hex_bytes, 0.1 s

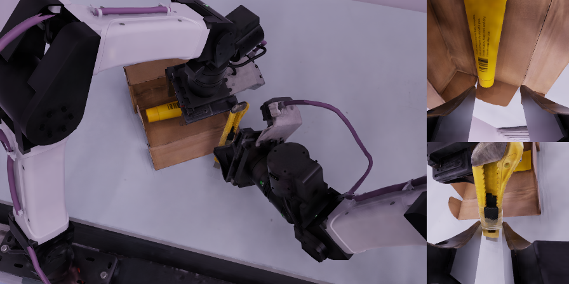R 23 647 370, -49 26 83, 83 41 36, 25. L -62 652 469, -13 95 27, 36 30 -88, 57. Camera 723, 0 86 51, 100 0 0

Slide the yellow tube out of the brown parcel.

84289A80480E8007FEFFF81B7D581B8A5813819AA7
